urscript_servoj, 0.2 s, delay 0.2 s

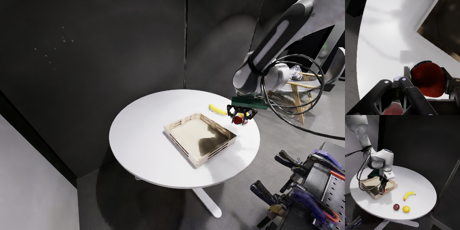R joints 13 30 -21 -130 23 154 34, 510 -95 103, -4 0 -100, 86 50 -3, 42. Camera 280 487 526, 68 -46 -57, -58 -81 -4
servoj([0.2341, 0.5173, -0.3687, -2.2664, 0.4006, 2.6847, 0.6021])
rq_move(128)

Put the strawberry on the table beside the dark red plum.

servoj([0.0563, 0.5881, -0.2709, -2.2840, 0.4957, 2.8110, 0.4066])
rq_move(248)
